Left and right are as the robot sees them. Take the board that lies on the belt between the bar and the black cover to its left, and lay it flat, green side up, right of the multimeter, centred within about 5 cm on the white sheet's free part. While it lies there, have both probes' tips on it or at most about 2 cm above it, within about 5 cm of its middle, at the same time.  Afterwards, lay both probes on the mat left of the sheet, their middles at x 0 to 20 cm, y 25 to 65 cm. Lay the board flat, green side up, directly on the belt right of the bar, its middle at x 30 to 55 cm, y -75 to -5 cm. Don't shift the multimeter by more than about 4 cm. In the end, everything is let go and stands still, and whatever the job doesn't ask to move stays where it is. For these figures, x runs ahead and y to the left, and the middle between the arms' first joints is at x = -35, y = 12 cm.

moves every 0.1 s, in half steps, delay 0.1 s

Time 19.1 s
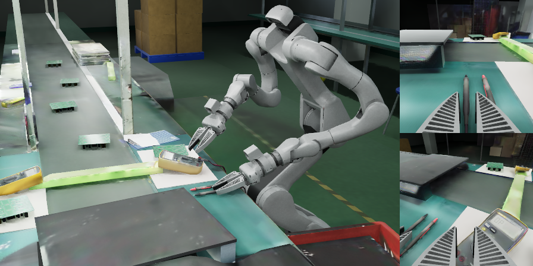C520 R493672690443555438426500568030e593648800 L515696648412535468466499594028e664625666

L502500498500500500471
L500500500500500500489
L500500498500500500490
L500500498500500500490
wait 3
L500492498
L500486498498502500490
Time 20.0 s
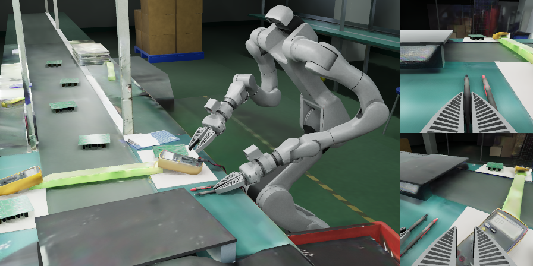C520 R493672690443555438426500568030e593648799 L515695648412535468466499594011e665624665

R505500493 L501470496498508498490
R508500487500502502500 L501460492498512498490
R513498474497508504500 L502454490500520498490
R517498462495512505500 L504454487500526498490
R524502455495512503500 L505458485498530500490
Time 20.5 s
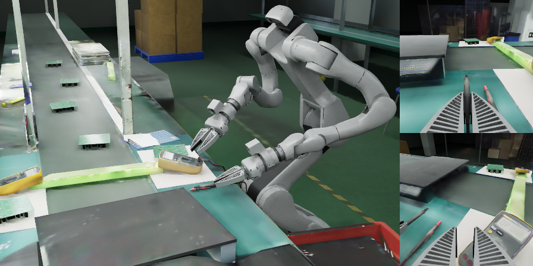C520 R496671683440552439429500570030e596647797 L515684643408535480478500598011e668615657

R526506454495514503500 L507462481498534500490
R524510453495516505500 L506464479500532500490
R526516454495514505500 L507472481500530500490
R526526458495514505500 L504480487500522500490
R523532459495516507500 L504488490500514500490
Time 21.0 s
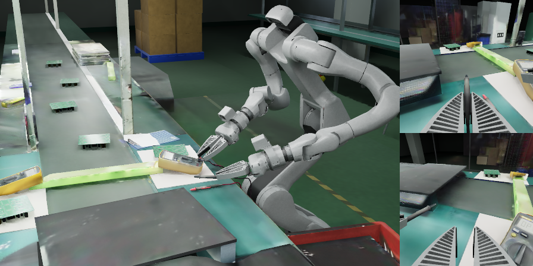C520 R503674671430546445438500579030e604644790 L516675637406534504504500600011e669603646

R523540461497514506500 L503496496500506500490
R523544463497514506500 L500500500
R517540471497514506500
R515534474497510506500
R508524479497508506500
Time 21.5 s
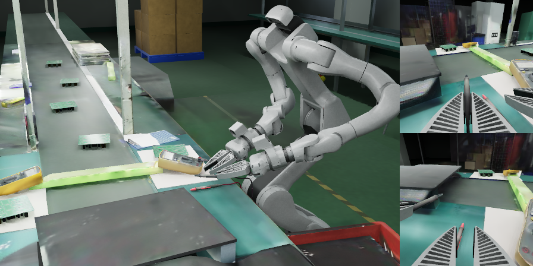C520 R509685662422541453448500585030e608642782 L516675636406534506507500600011e669601644

R502512488497504504500e512488478
R502508490497504504500e511490482
R505520497
R502514500e492504497 Le500498500
R498508498500502502500
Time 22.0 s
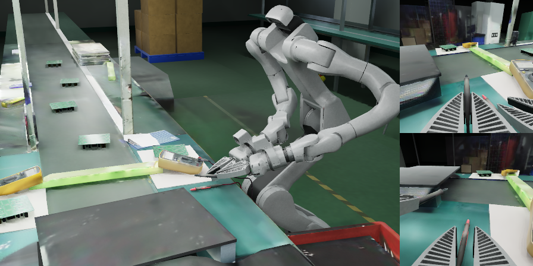C520 R510688660420539455451500587030e608640778 L516675636406534506507500600011e669601644

R501508494
R503510494500502502500
R501508494e505494485
R501508494e504494487
R500510500500504500500
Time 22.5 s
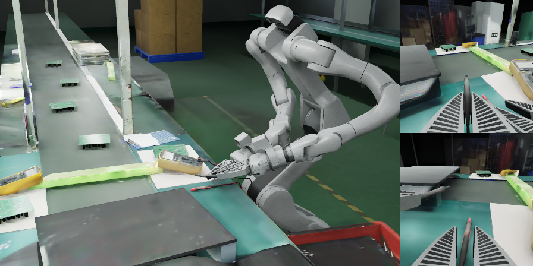C520 R510690657419537455452500588030e607641776 L516675637406534506507500600011e669601644

R502514502
R497508504
R495502505
R495500507
R495500507
